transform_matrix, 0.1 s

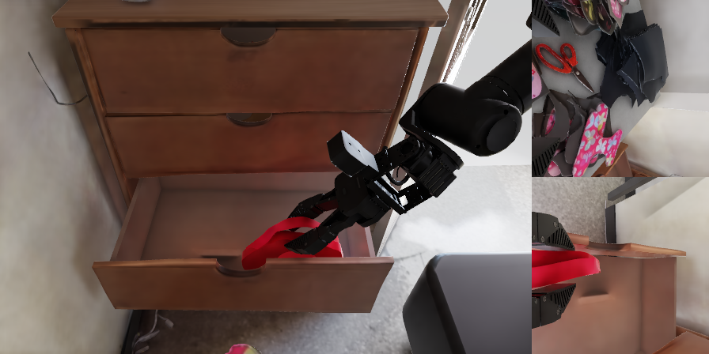R 466 -184 -150, 69 1 -73, 2 -100 1, 40. L 371 436 200, 73 -34 -59, -42 -91 0, 108. Camera 518 222 409, 0 -70 -71, -100 0 1
right matrix: 0.726 0.020 0.687 0.466 0.019 -1.000 0.009 -0.184 0.687 0.007 -0.727 -0.150; gripper: 0.040
left matrix: 0.541 -0.416 0.731 0.371 -0.243 -0.910 -0.337 0.436 0.805 0.004 -0.594 0.200; gripper: 0.108

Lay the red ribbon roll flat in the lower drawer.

right matrix: 0.726 0.021 0.687 0.463 0.026 -1.000 0.004 -0.195 0.687 0.015 -0.726 -0.152; gripper: 0.030
